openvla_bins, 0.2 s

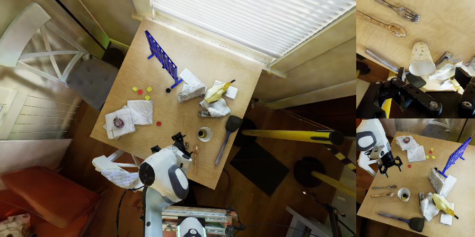R 51 134 747, 44 -11 89, -38 -92 7, 88. Camera 962, 0 -6 -100

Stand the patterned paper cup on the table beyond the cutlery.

done
